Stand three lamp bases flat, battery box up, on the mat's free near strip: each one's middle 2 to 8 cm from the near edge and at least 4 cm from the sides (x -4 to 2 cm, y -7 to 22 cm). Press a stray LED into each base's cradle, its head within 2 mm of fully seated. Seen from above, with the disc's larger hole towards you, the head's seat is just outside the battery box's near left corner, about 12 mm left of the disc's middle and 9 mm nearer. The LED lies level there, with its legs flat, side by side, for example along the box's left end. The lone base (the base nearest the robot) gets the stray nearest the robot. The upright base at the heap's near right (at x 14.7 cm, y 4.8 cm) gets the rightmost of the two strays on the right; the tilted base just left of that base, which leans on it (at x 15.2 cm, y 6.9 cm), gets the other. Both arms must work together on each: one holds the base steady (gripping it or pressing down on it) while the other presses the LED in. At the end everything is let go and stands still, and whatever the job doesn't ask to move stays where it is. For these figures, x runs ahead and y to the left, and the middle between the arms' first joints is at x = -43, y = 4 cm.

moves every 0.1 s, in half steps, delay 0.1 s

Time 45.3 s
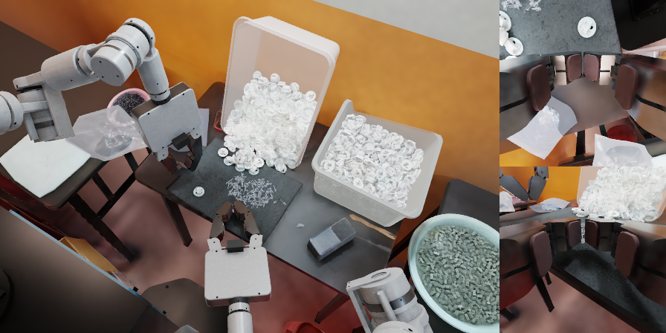C557 R486720359492522597600503507017e568669267 L453718386508599492421501438012e373647398

R443476537
R436482539502496500500
R432486539
R434492539502498500500
R434496539502496500500
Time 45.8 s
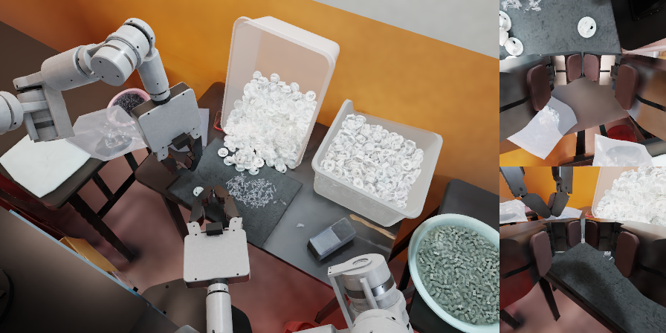C557 R470716370490520598599503510017e559669273 L453718386508599492421501438012e373647398

R443502535
R450504532502498500500
R464510520
R478512512
R489514506e497518483
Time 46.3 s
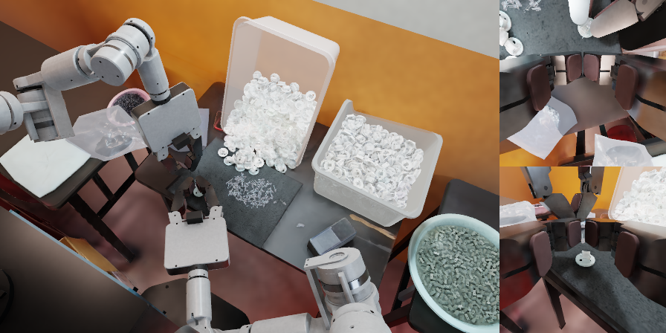C557 R459718377488519597599502512017e550672275 L453718386508599492421501438012e373647398

R498512500e506518477
R504514499
R502510500
hold
hold
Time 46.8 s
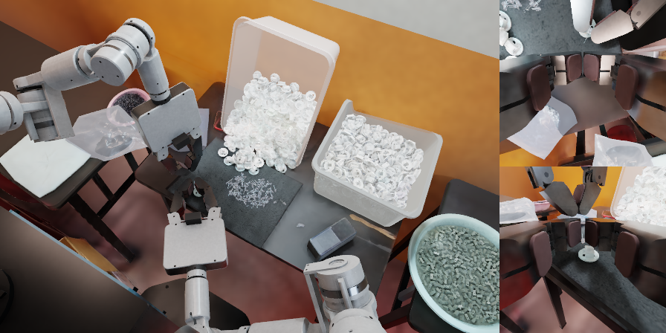C557 R459721377488519597599502512017e549674273 L453718386508599492421501438012e373647398

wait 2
R499500506
R500504512500498502500
R501506508
R502506502
R502506500e501514484
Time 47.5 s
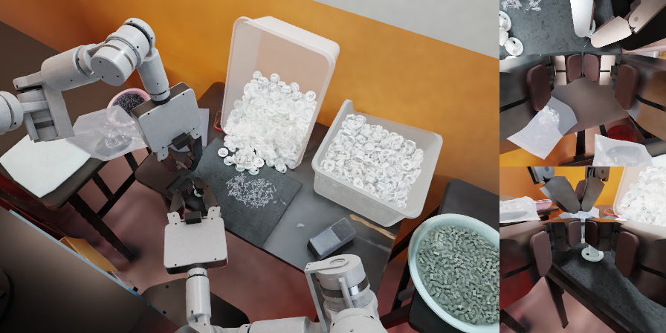C557 R458722378487519597599503513017e549674273 L453718386508599492421501438012e373647398

R500506500e504516480
R502508498
R502504500
R502502500500500500509
R500500500500500500509
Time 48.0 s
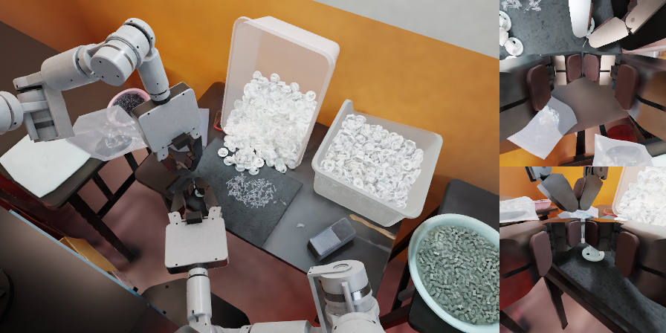C557 R458723378487519597599503513024e550676271 L453718386508599492421501438012e373647398

hold
Re502510488
R500494500e504510487
R504490499
R500482498
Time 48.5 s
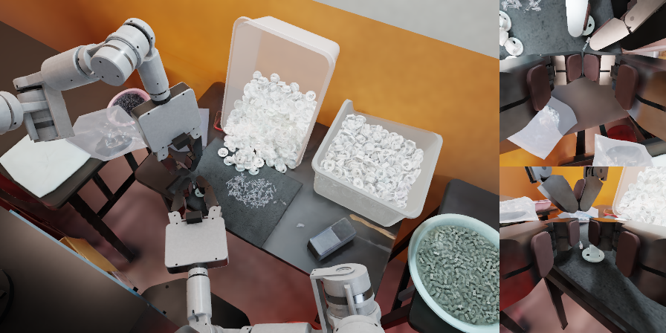C557 R458722378487519597599503513024e551676269 L453718386508599492421501438012e373647398

R498480498
R514490490502500500488
R527498483502500500488
R527508483
R521510485
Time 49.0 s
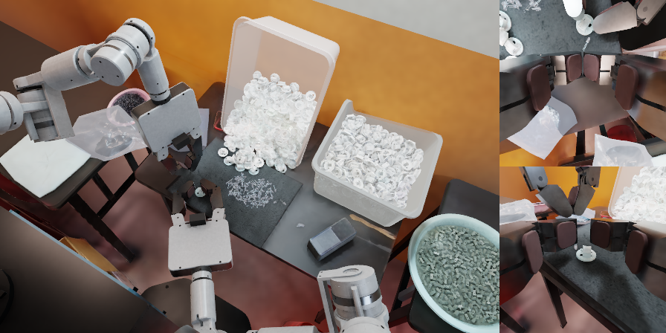C557 R462720375487519597599503513012e554676268 L453718386508599492421501438012e373647398

R512512492
R502516498
R500512500
R498508500
R498506500
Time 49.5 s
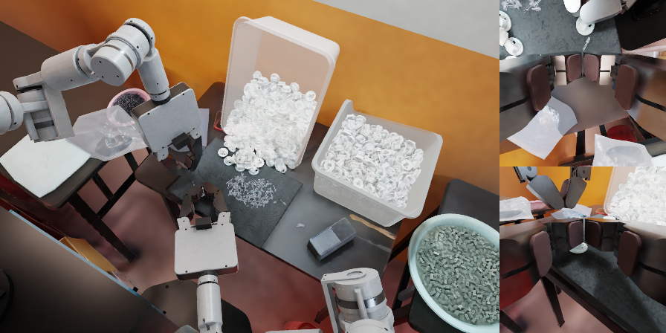C557 R465723374488518598599503512012e556676267 L453718386508599492421501438012e373647398

R498506500
R498506500
R498506500
hold
hold
